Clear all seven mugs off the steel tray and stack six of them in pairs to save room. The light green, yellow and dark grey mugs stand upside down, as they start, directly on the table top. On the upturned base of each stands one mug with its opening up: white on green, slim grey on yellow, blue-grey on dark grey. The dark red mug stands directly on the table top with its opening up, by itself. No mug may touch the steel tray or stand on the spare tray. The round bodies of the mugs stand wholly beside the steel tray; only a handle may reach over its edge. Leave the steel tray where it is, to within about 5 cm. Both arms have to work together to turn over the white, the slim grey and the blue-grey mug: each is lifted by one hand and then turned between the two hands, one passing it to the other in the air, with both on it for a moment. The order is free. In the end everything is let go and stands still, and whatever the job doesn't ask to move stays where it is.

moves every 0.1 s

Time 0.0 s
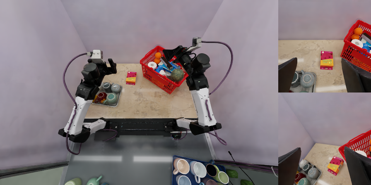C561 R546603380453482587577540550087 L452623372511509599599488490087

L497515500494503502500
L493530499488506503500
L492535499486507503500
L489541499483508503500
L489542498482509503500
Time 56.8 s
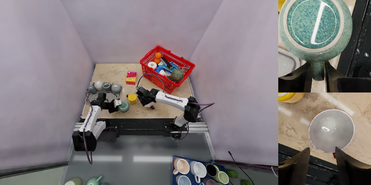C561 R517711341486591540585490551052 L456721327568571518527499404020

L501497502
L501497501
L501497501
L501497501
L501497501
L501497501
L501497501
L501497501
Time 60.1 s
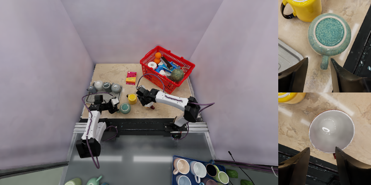C561 R517711342486590540585491551052 L455716331570561537547500412044

L463494514483466510500
L462497522485466511500
L465504520486470510500
L464503525487469510500
L461499532490467511500
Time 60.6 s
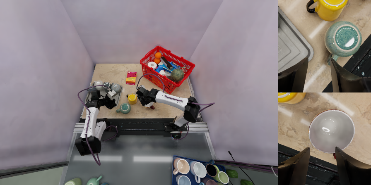C561 R517711342486590540585491551052 L449708339558566547569490429044

L457494539491465512500
L454493542492464512500
L460501531493470511500
L458503529493469511500
L456503530493468511500
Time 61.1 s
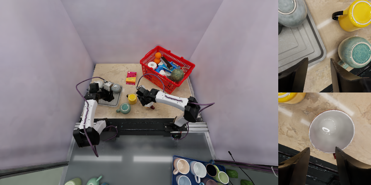C561 R517711342486590540585491551052 L442703350544571554585487448044

L459503525495472511500
L456503529495471511500
L453505529494469512500
L457506524495473511500
L453506528495471512500
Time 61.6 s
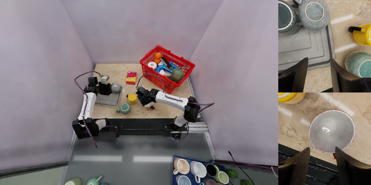C561 R517711342486590540585491551052 L434700362528576559595486472044

L450507527495469512500
L455507523495473511500
L451508525495470511500
L449509524494469512500
L453508520495472512500
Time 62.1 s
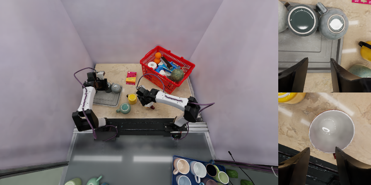C561 R517711342486590540585491551052 L425700372513579559599487495044

L450509522495471512500
L447511521494469512500
L451509518495473512500
L447513519494470512500
L445516516492468512500
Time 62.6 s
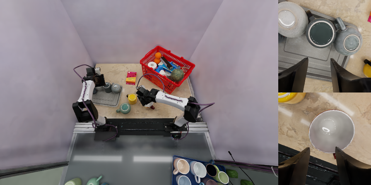C561 R517711342486590540585491551052 L416702382499582557598488518044

L451513512493473512500
L448515512492471512500
L447517509490470512500
L451514506492473512500
L448518507490471512500
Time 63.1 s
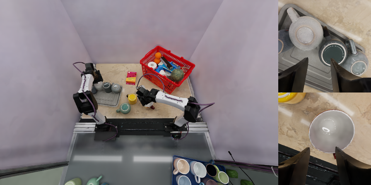C561 R517711342486590540585491551052 L406705392486585551591491540044

L446520504489470512500
L451515504490473512500
L448518505490472513500
L447519502488472512500
L452516501489475512500
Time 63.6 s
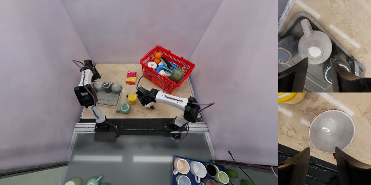C561 R517711342486590540585491551052 L395708401475587542580494559044

L451516501489475512500
L455517494489477512500
L457513495489478513500
L459513493490480513500
L465512487489483512500
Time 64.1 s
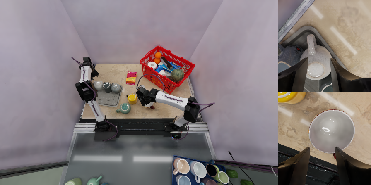C561 R517711342486590540585491551052 L387712408469588535570496571044

L468511486490485512500
L469510486490486512500
L470509488491487512500
L470510489491487512500
L470510488490487512500
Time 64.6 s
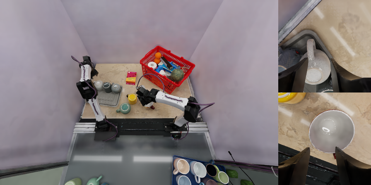C561 R517711342486590540585491551052 L385712411467589532565497576044

L470510488490487512500
L470510487490488512500
L472510482490489512500
L474509480490490512500
L474507479491491512500
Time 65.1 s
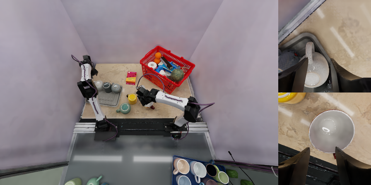C561 R517711342486590540585491551052 L384713413466589530563497578044

L474507480491491512500
L474507481492491512500
L474507481492491512500
L476507482492492512500
L480507484492493511500
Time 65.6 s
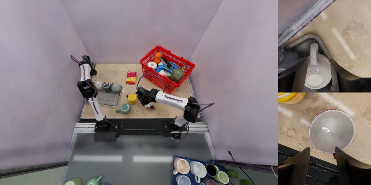C561 R517711342486590540585491551052 L381713412462589527560501580044

L484506486493495509500
L488505489494496508500
L491503492496497506500
L493502495497498505500
L496500498499499503500
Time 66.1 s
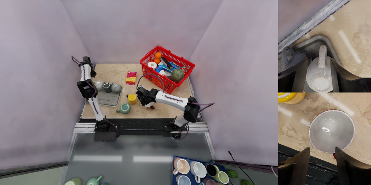C561 R517711342486590540585491551052 L378715408456587521557509582044

L498499500
hold
L501499502
L501499502
L501499502
L501499502
L501499502
L501499502
L501499502
L501499502
L504507506503500501500
L506514510505500501500
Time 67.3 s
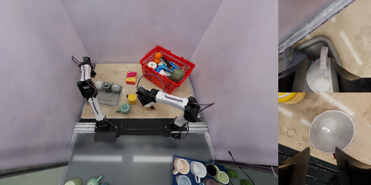C561 R517711342486590540585491551052 L377717408455587520556510582044

L507523507504500501500
L506520506504500502500
L505507508505500502500
L503502508505500502500
L502499508505499502500
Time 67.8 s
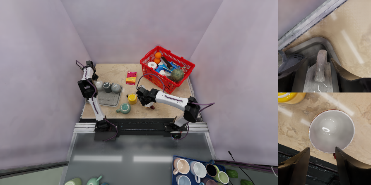C561 R517711342486590540585491551052 L379728407455587519556511582044

L502503504504499502500
L502503502503499502500
L501502502503500502500
L500498504503500502500
L499497505503500501500
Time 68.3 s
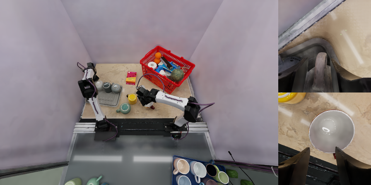C561 R517711342486590540585491551052 L379732407456588519556511582044

L499497505
L499499503
L500499503
hold
L501498502
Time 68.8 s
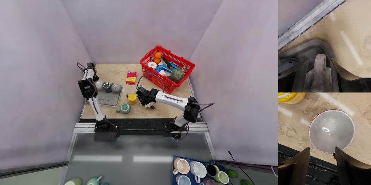C561 R517711342486590540585491551052 L379733407455587520556510582044

L501498502
L501498502
L502498501
L501498501
L500497500
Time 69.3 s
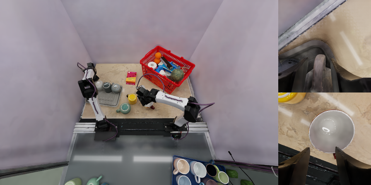C561 R517711342486590540585491551052 L379733407455587520556510582044

L500497500
L500497500
L500497500
L500497500
L499496501
L500497501
R497498500502498503500 L499496500500500500460
R493496501504496505500 L500496500500500500460
R487493503507495509500 L500496501500500500471
R483491504509493511500 L500498500500499500484
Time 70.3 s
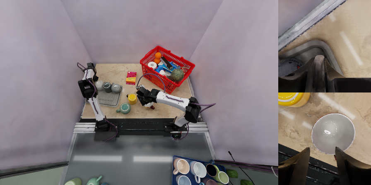C561 R515709342481588543585493553052 L379733407455587520556510582017

R480490504509492513500 L500498500500499500484
R478489506510492514500 L500498500500499500484
R478490506509492514500 L500483500502499501490
R480491505509492513500 L499467500503500502490
R481492504508493511500 L499456502505500503490
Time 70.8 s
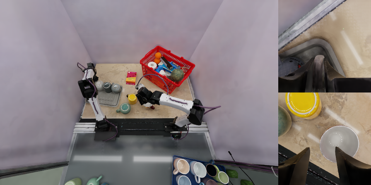C561 R509705344465580550582500558052 L379733406455588518556511582017

R482492504508493511500 L499441503507500504490
R483492504508494511500 L500429503510500505490
R484492504508494511500 L500421503511500505490
R487494503506495508500 L500434503510500505490
R486493503506494508500 L505438502509500502490
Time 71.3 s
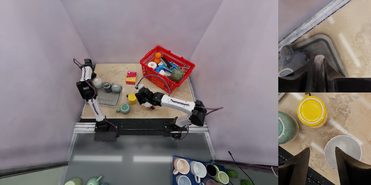C561 R504702346456572554579503561052 L379716406453585523555508583017

R486493502507494509500 L510443498508500499490
R485493502507494510500 L515441496507501497490
R488493501506495508500 L514447498508501497490
R487491502507495509500 L520446493507500493490
R487491502507494509500 L527449487506499489490
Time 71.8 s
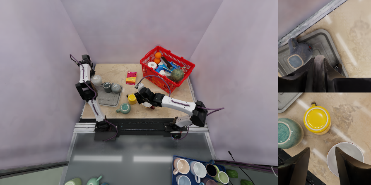C561 R501700347448565556577506564052 L382704404455586525555504584017

R487492501508494510500 L533450481504499485490
R488492501507494509500 L531456482503499486490
R486489502508494510500 L537460479502499482490
R484487503509494512500 L542465478501499479490
R486488503508494511500 L539473480500499480490
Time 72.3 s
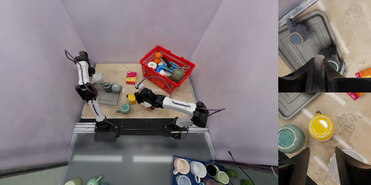C561 R498697348441556558574508567052 L392693398469592523552496585017

R486486503510494512500 L542474478500499477490
R485484504511493514500 L545475476500499475490
R485482506512493515500 L548484472498498472490
R485479507513493516500 L550491468495498470490
R488481507511495513500 L540492474497498477490
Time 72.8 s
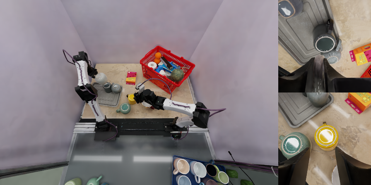C561 R494694349431543559568510572052 L404690391492598518548488587017

R489479507511495514500 L541495473495498475490
R490479507512495515500 L542496473495497473490
R489482507512494516500 L548498470494497469490
R488483506513494515500 L551497467494497467490
R486484505513493515500 L552495470495497466490
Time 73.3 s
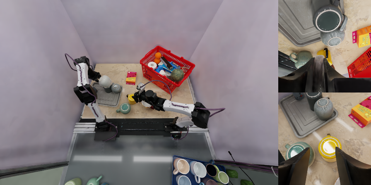C561 R491690350424527559563512576052 L417694381517598508543485589017

R486486505513493515500 L553493473496497466490
R487489504513493514500 L554493476497497466490
R489488503513493514500 L555493477496498466490
R492486502511494512500 L546490483498498472490
R493482502511494513500 L547488482498498471490
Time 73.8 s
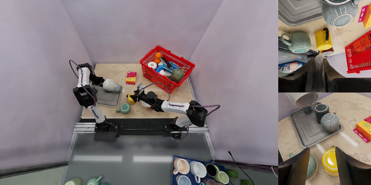C561 R487688351418512556557513581052 L429697372541591501537483591017

R494482501512494514500 L549489480497498469490
R496488500510495511500 L544487481497499472490
R496490499511494511500 L547487479496498470490
R496486499512494512500 L548486479496497468490
R498488499510495510500 L541485481497497472490
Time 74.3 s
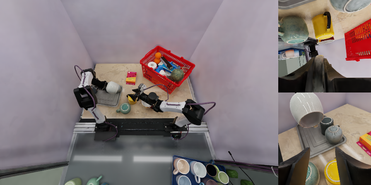C561 R484683351415495552551512585052 L442701364561579495532481593017

R498491499510495510500 L542485480495497471490
R499491499510495510500 L541485482495497471490
R500494499509496508500 L538485481495497473490
R500497499507497507500 L536484481494497473490
R501495498507497506500 L533482486496496475490
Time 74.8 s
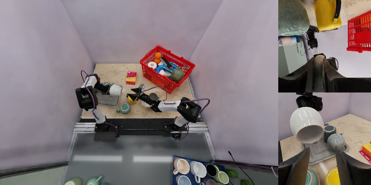C561 R482680352414484548547511588052 L452703356574566490528483594017

R501496499506497506500 L531481486496496475490
R501500499505497505500 L528481487496496477490
R502501499505497504500 L524480491497496479490
R502499499504498504500 L520480494496495480490
R502496499504498504500 L519480495496495481490
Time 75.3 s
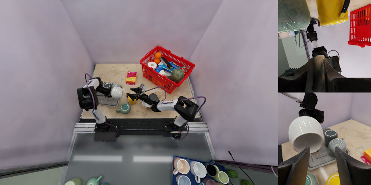C561 R481679352414478545544510589052 L458705352581557488526483595017

R501494499504498504500 L518481494495495482490
R501494499504498504500 L518482494494495482490
R500494499504498504500 L517483494494495482490
R499492499504498505500 L516483495494495483490
R500493499504498504500 L514482497494495484490
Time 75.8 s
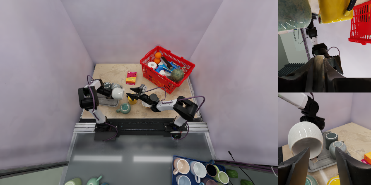C561 R480678351414475544543509590052 L461705349584552486526484595017

R500494500504499504500 L512481499495495485490
R501494500503499503500 L510481501495494486490
R500494500503499503500 L509482501495495487490
R501495500503499502500 L509482500495495487490
R501495500503499502500 L509482500495495487490
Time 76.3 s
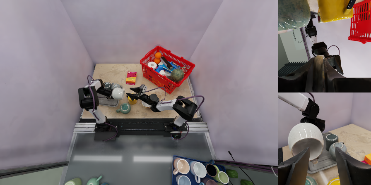C561 R480677351414473544543509590052 L462705349586550487525483595017

R501496500502499502500 L509483500495495488490
R501498501 L507484500495495489490
L506486502496496491490
L504490503498497493490
L502494503499498496490
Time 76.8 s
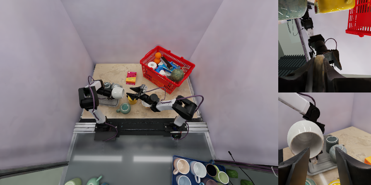C561 R480676351414471542542508590052 L464701349590541488520485597017

L501498503
hold
hold
hold
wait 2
R492500509499501503500
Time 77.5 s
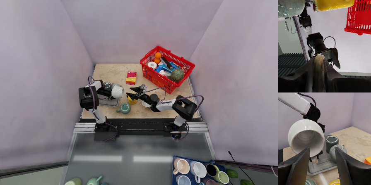C561 R480676351414470542542508590052 L464700349591540488519485597017

R483499518497502506500
R474501519497501506500
R471500516497501506500
R481495508498500505500
R484495507499501504500
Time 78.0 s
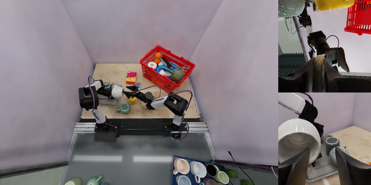C561 R472680357415471543542511590052 L464700349591540488519485597017

R485496505499501502500
R482499505
R485501503
R486502501
R487500500
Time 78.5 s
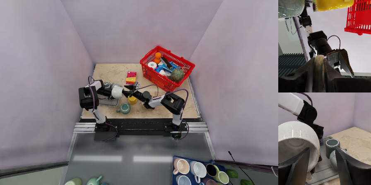C561 R467681360415470543542511590052 L464700350591540489519485597017

R487498501
R487498500
R491500499
R494500498
R498500498499500499460
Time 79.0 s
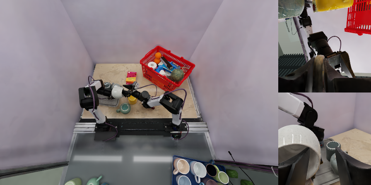C561 R465680360415468543542511590046 L464700350591540489519485597017

R501499498499500499460
R501499497499500499460
R502499499499501499486
R502499500498502499493
R502499500498502499493
R503499500498502499493
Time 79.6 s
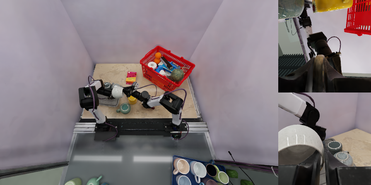C561 R465680359415468541540511591008 L464701350591541489519485597017

R503499501
R503500501
R503500501
R503500501
R503500501
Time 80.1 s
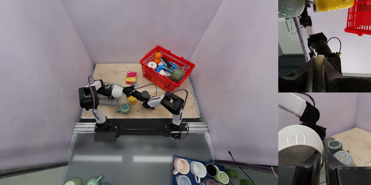C561 R465680359414470542541511591008 L464700349591540488519486597017

R502500502
R501500502
R501501502
R501500502
R501500502 L499501500501500500540
R501500502 L499501500501500500540
R500501502 L498501500501500500540
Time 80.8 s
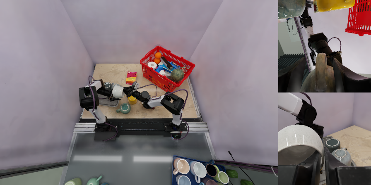C561 R466681360416472546544513589008 L464701349590541487520485597055

R498498498 L499501499500500500513
R504506493501495492493 L487509499502503506509
R509514489501492484493 L475518499503506512500
R515517483501489477493 L464522502505508518500
R518511480502487474493 L458523503505510523500
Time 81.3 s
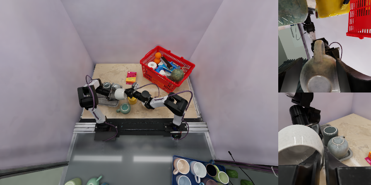C561 R470689359412490546546509589008 L458703351587549488524481595066

R512489483506487477493 L464515506504511526472
R504468484509485482493 L469509509503511527472
R496466485510483483493 L474503514504511527480
R492469488509483483493 L476500516503512528500
R489476486508482483493 L474502520503511528500
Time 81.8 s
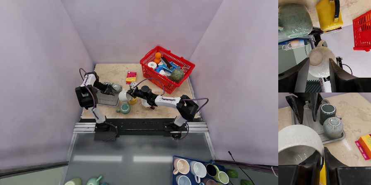C561 R476691357410520540539493592008 L447702359568572488540477589038

R489482483506482482493 L471505523504511529500
R488488483505483481493 L467510526504510528500
R487490484504484481493 L463514529505510529500
R484486486504485489493 L471514520503507523500
R484489486503486489493 L470516521504508522500
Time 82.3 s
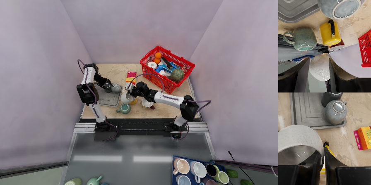C561 R477694355416543533528483594008 L438701370547588490554481582038

R485492489503487487493 L468516523505508522500
R485490491503488489493 L470515526505507521500
R483485491503488490493 L468517530507507521500
R484485490503488491493 L468518532507507521500
R483486490502488491493 L466518536509507522500
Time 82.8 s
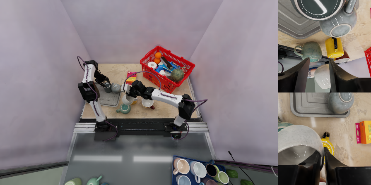C561 R478696353427562528517476596008 L429704379529596493564487576038

R483487489502488490493 L463519540510507523500
R485489489501488489493 L462520540510507523500
R485489489501489489493 L462519541510507523500
R484489489501489490493 L462519542510506522500
R483490489500489491493 L464518541510506521500
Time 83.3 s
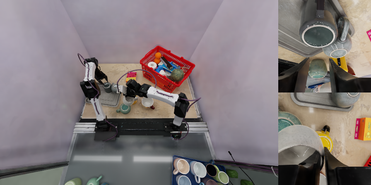C561 R478696352440575526506472596008 L419709390511599499572492569038

R482490488500490493493 L467516539509505520500
R482490489499491496493 L472513533508504517500
R483490489499491496493 L475511529508503516500
R482490490499491497493 L478509526507502514500
R481490491499491497493 L480508525507501513500
